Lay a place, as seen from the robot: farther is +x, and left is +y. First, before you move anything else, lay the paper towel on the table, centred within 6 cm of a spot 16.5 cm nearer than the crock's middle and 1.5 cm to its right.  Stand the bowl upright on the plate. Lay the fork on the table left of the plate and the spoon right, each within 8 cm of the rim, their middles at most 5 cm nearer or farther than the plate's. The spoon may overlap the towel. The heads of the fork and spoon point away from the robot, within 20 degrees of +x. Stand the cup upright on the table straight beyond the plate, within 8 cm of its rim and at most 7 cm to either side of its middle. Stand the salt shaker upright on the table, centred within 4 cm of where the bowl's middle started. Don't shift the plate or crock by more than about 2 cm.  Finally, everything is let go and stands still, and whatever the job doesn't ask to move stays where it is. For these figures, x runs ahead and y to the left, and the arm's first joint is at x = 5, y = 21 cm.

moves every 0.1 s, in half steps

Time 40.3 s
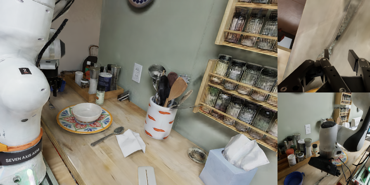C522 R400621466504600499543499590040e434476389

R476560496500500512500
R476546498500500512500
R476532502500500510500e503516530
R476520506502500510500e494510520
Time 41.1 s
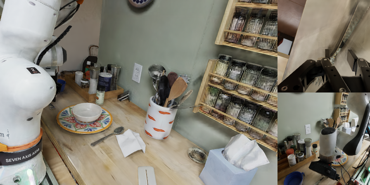C522 R399627466502600500544500590031e436479395

R486506498500500508463
R490508496500498506474e496502504
R494508494498498504484
R496508492498498502492
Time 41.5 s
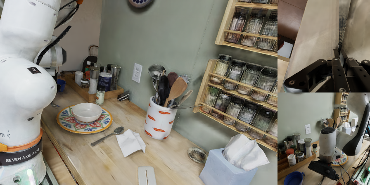C522 R397627467499600500545500589007e436479395

R498508492498498502493
R498508492498496502493
R498508492
R498508492
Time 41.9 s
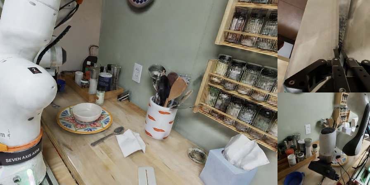C522 R397627467499600500545500590007e435479395

R498490492
R500474494
R506458496498490502493
R516444498500484498493
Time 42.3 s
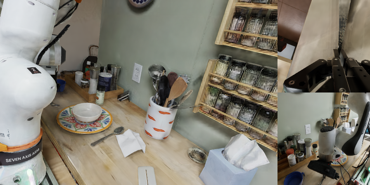C522 R396625467496600500543502590007e435478394

R536448499500466496493
R554458495500450492493
R568474495500430492493
R578486495498414492493
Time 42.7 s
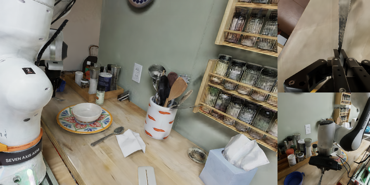C522 R401619470496600501519500598007e434476389

R582492495498402494493
R582496499498396494493
R580496499498398494493
R574498499498400494493e516500494
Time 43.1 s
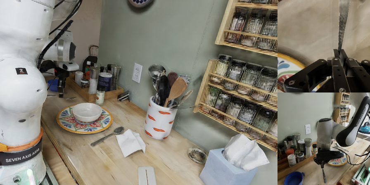C522 R412619472496600501471498596007e437476387

R564502499496410494493e518502500
R556506499496420494493
R546514501496436494493
R540522503496448496493
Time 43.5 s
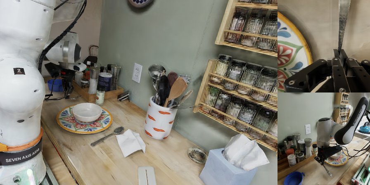C522 R419620472497600500438498578007e439476388

R530534503496466496493
R520540504496478498493
R512540504498486498493
R504536506498492500493
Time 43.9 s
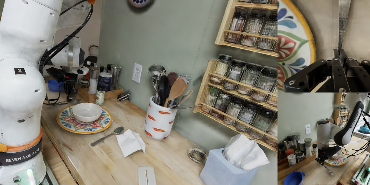C522 R422625471498600498430500571007e444479391

R500524508
R500512508
R502504510502498496517
R504502508502498496517
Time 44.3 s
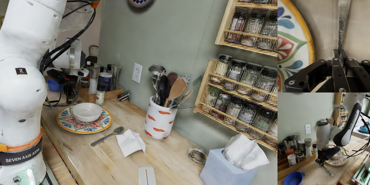C522 R422627471497600498429499570012e446480393

R504502506502500496517
R504504506502500496508
R504504506
R502502504
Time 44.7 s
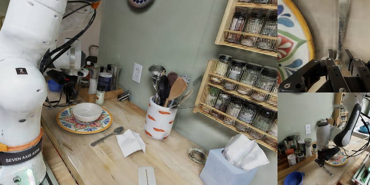C522 R422627472499600499429500570025e446480393

hold
hold
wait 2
R500482498
R500464498
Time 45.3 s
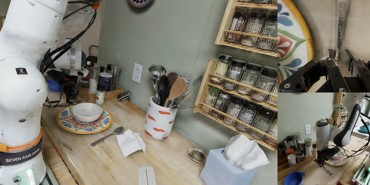C522 R422627472498600499429499570025e446480393

R494438504500504500500
R490416506500508500500
R464414525502526500510
R441422541504542502510
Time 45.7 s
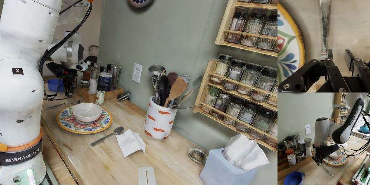C522 R418618477496600503435495576031e442478390

R407442562506560504508
R383460576508574508500
R375474582508578508500
R380486586510578508500
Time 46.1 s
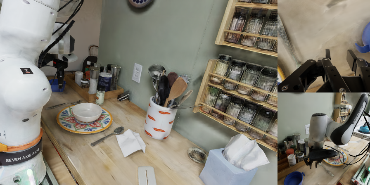C522 R401610489496599512465487593035e437478393

R399496578508568506500
R417500572508558504500
R443504555504544504500
R463504541502532502500
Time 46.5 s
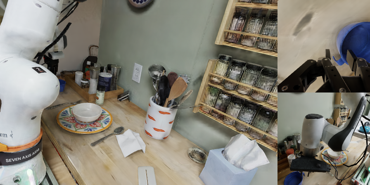C522 R387609499497598519493481598035e434482400

R484504522498520500500
R498504512498510498500
R504502504496506498500
R506502500
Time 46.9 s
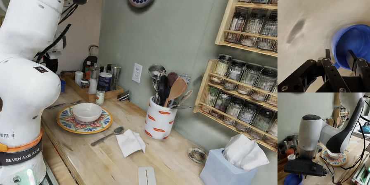C522 R385610501497598520499480598035e434483402

R504502498
R504502496
R502502496
hold
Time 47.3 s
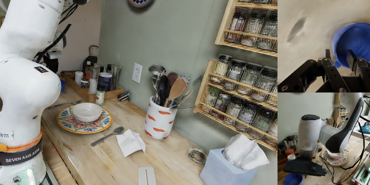C522 R386610501498598519500481598035e434483402

hold
hold
R500514500
R500528502
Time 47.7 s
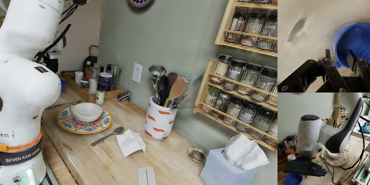C522 R386611501499598518500482598035e434484403

R500546506
R500558510
R498554512
R494546514
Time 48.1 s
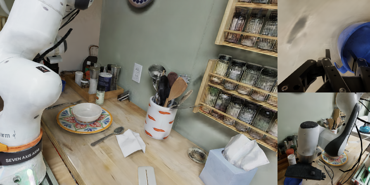C522 R387618501500599516500484599035e434487407

R492534516504498504500
R492524516506498504500
R490514514506498504500
R492506512506498504500
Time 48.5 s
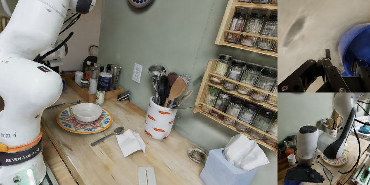C522 R387622501500599516500484599035e434489410

R492502510506498504500
R494500508506498504500
R494500508506498504465
R494500506506498504465
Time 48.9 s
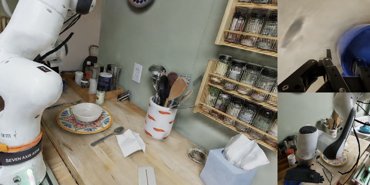C522 R387622502500599517500483599027e434490410

R494502504504498502468
R496502500502500502478
R498502498500500500489
R502502494500500500493
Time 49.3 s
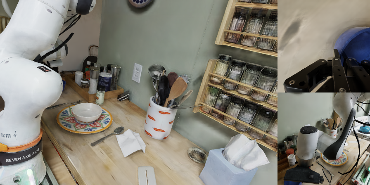C522 R386622503498598518499481598007e434490410

R504502494500500500493
R504502494500500500493
R504502494
R504502494
R504502494
R502486492
R498470490
R504438478498498500493
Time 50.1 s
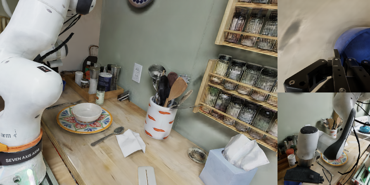C522 R385621503498598519499481598006e434489409

R509408466498496502493
R543394439
R580394413
R618410384498496494494
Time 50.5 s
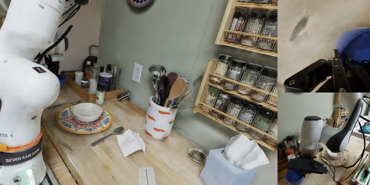C522 R389610498494598518500482598006e434482399

R640422367500496492494
R651436359502496492494
R657444359504496490494
R662452361506496488494
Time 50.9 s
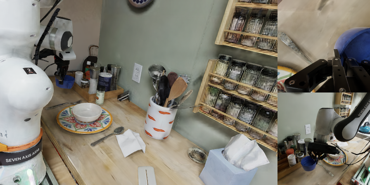C522 R409603480492598516501484599006e424472377

R662454367506494486494
R660462371506494488494
R650470375502494494494
R646478387502494498494
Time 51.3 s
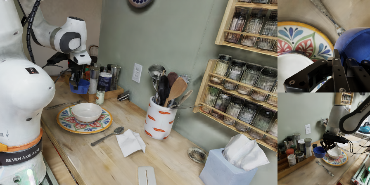C522 R436600463498598518501482598006e414470359

R646486399500492500494
R651494427500492502494
R655502451500492502494
R660510493498492504494
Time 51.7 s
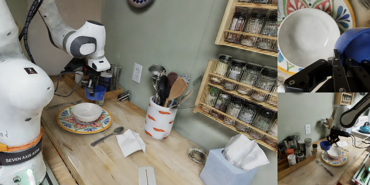C522 R460600451499598519501481598006e416470355

R661520529498492504494
R645532565498492504494
R632542590498492504494
R604562588498490504494
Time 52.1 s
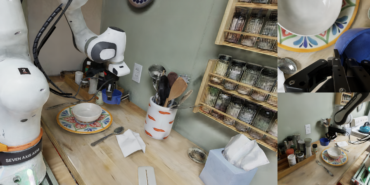C522 R481603455499598518501482598006e428470366

R581576581500490504494
R553586559500492504494
R533588543500492504494
R519570530500492502494
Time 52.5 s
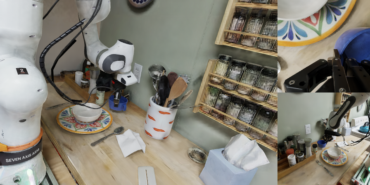C522 R488615461498598517500483598006e442474379

R510552524502492502494
R508530522502494502494
R508516520502494500494
R508508518502494500494
